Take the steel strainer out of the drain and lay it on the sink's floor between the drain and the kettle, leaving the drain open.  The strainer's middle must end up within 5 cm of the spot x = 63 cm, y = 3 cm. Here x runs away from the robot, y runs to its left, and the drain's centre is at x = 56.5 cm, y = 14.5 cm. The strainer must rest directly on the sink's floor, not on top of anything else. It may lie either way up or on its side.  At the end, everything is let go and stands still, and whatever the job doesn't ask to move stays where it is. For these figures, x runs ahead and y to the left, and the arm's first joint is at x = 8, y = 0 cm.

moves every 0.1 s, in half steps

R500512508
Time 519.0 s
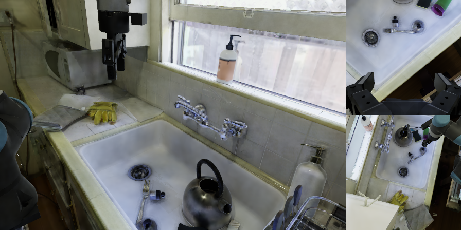C527 R463545395499600499497499400085

R502524516502502500500
R502560540502506498500
R504592562504508498500
R503634588506512498500
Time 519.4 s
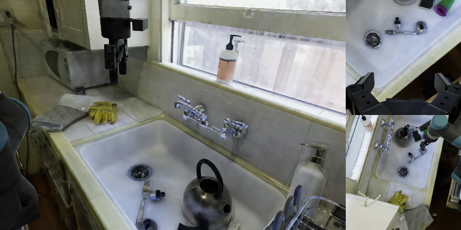C527 R464550399500600500495500400085

R503664606508514498500
R501686616508516496500
R501700620508518496500
R499708620508518496500
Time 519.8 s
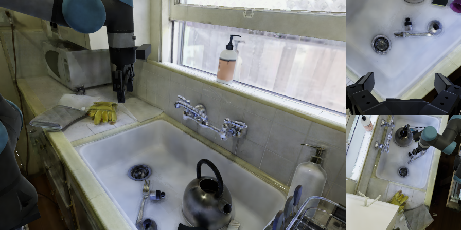C527 R465568410502600503490504401085

R497712616508518496500
R497716612508518496500
R495718606508518496500
R495722600508518496500
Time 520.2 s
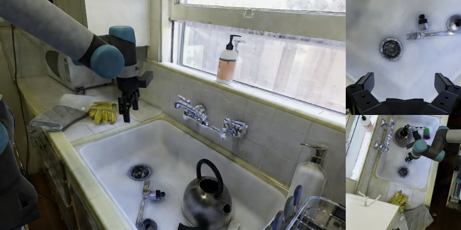C527 R467596426505600507482508402085

R495724592508518496500
R494728584508518496500
R494732576510520496500
R492736564510520496500
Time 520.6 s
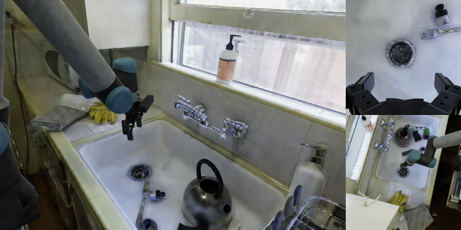C527 R467622438508599511474512404085

R492738554510520498500
R490718538508516498500
R492696526506512498500
R492652514504508500500
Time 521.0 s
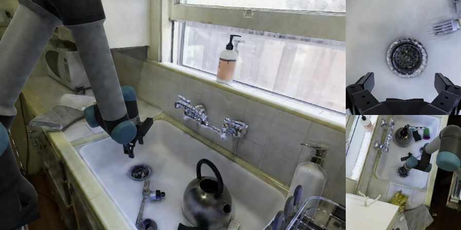C527 R467648443510599514468516407085

R492614508
R494574502
R494544500
R494526500
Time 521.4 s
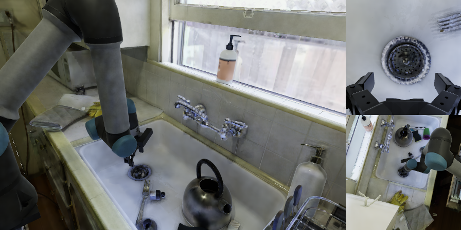C527 R467659444511598514467517407085

R496514500
R496508500
R496504498
hold
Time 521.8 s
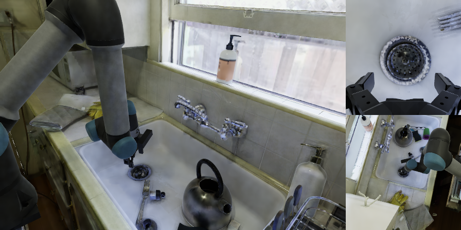C527 R467660444510598514466517407085

hold
hold
hold
R500510498500500500460
R500522500500500500460
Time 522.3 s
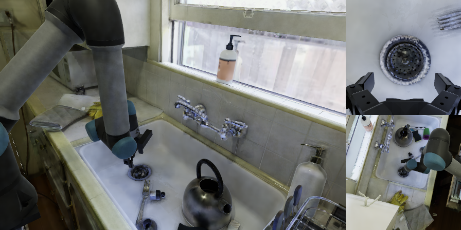C527 R466660444510598514466517407085

R502544500502500500460
R506562502
R508574506504500500460
R512580508504500502472
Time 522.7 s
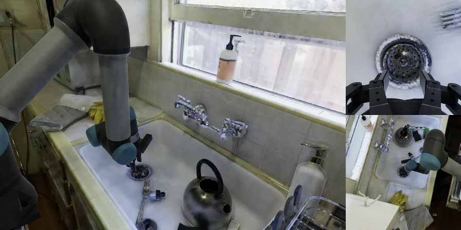C527 R466666444510598515466517407045

R512578508504500502483
R512572510504500502483
R512560508
R510550508
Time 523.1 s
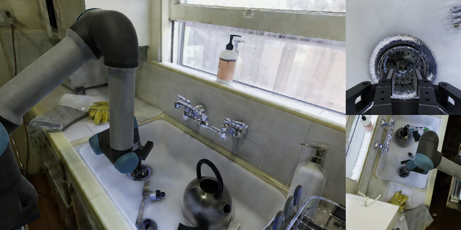C527 R467675445509598516466518408028

R510538506
R508528506
R508518504
R506510504
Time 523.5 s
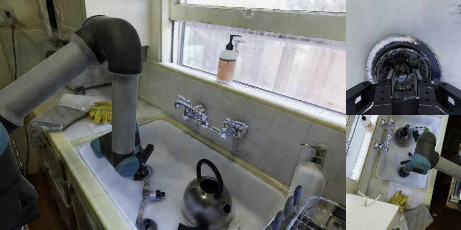C527 R468679446509598517466519408028

R506506502
R506502502
R504502502
R504500502
R504500500
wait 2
R502500500500500500472
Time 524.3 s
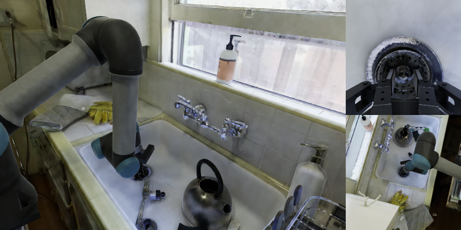C527 R468680446509598517466519408028

R500500500500500500472
R500500500500500500472
hold
R498500500500500500486
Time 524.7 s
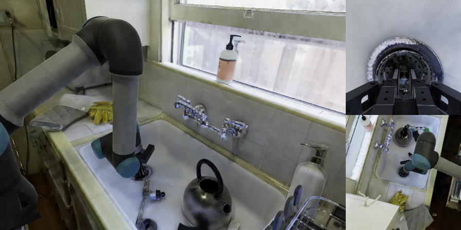C527 R468680446509598517466519408014

R498498498500500500486
R498488498500500500486
R498478498
R500448498
R502420498
R508388496
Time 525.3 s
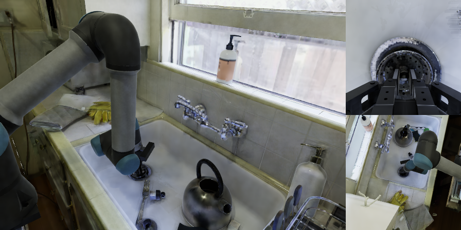C527 R468675446509598517466519408014

R514364494
R520368492
R522378492
R518412492
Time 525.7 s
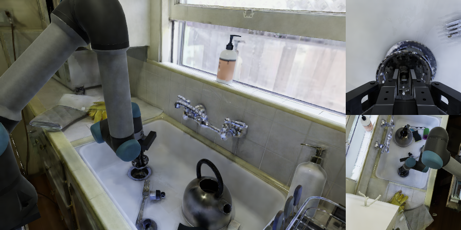C527 R470660445509598517466519408014

R512442496
R508466498
R504482500
R502488500
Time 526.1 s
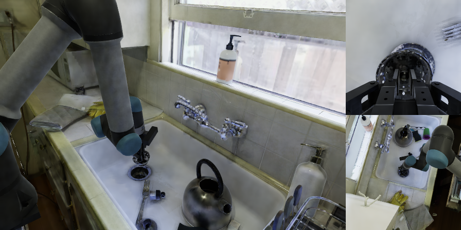C527 R472655445509598517466519408014

R502492500
R500494500
hold
hold
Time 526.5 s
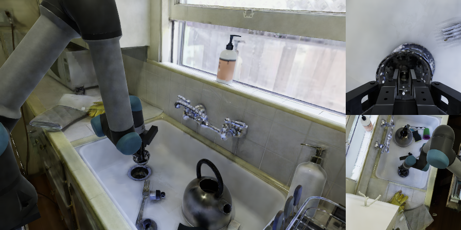C527 R472655445509598517466519408014

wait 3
R510502498496500494490
R518500494492500488490
R542502486482502474490
R560502480474504464490
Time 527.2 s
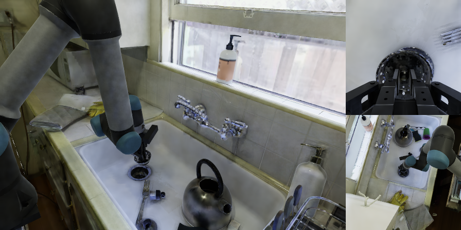C527 R474654444514598514467518407014

R580506474466506452490
R594510471460506444490
R600518469458508438490
R600524469456508436490
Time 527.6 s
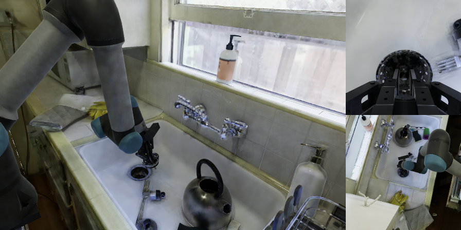C527 R485655440535594499468511406014

R590536473458508438490
R578544476460508440490
R558550482466506450490
R544554486470504458490
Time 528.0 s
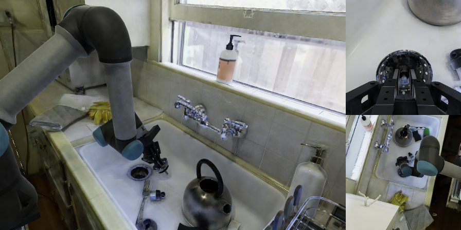C527 R495660437556581483466503406014

R526550490480502472490
R516546494488502482490
R508536498492500490490
R504526500496500496490
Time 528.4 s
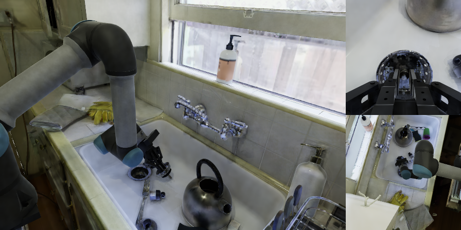C527 R497664436563574477466501406014

R502518500
R500512500
R498508500
R498508500
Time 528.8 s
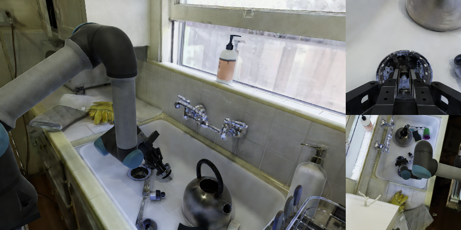C527 R497666436564573477466500406014

R498506500
R500504500
hold
hold
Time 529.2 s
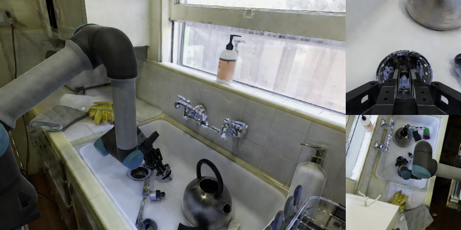C527 R497667436564573477466500406014

R500500500500500500514
R500500500500500500514
R500500500500500500514
R500500500500500500514
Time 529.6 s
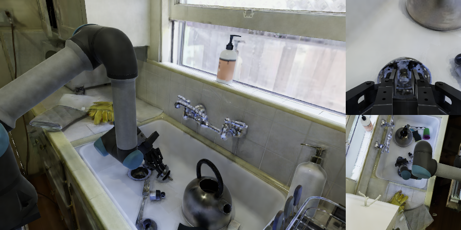C527 R497667436564573477466500406025

R500500500500500500506
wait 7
R494492502
R486484504
R472462510
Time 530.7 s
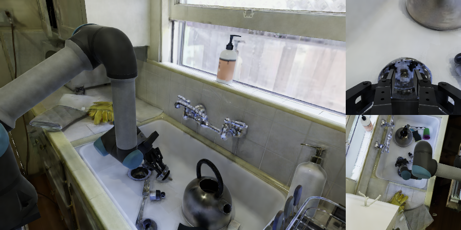C527 R497666436564573477466500406027

R460442516
R448414520508500518540
R440392522514500536540
R442378520520500552540
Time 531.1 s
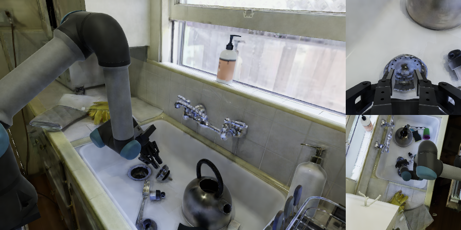C527 R491658439559578478466500406035

R448370518524502562540
R460380510522502558540
R470394506520502550528
R482424502514502536518
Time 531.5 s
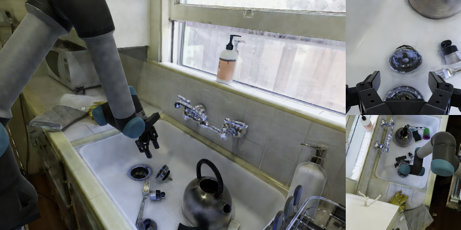C527 R486644441539591485466500406075

R488450500510500522516
R494472498506500512500
R498484498502500506500
R498490498
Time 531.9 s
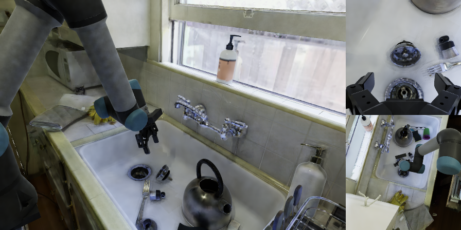C527 R485640441533594488466500406085

R500494498
R500494498
hold
hold
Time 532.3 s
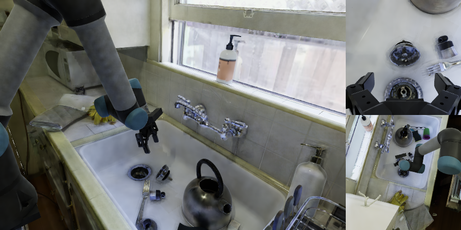C527 R485639441532594488466500406085

hold
hold
hold
hold
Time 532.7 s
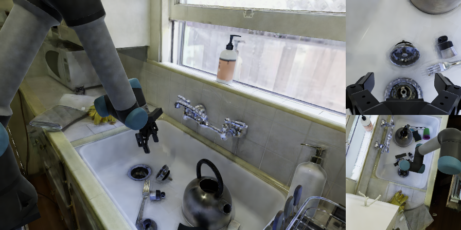C527 R485639441532594488466500406085

hold
hold
hold
hold
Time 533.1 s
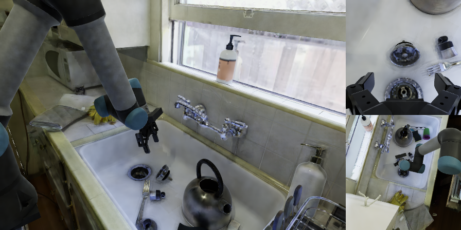C527 R485639441532594488466500406085

hold
hold
hold
hold
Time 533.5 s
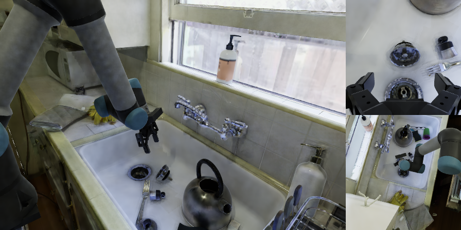C527 R485639441532594488466500406085

done
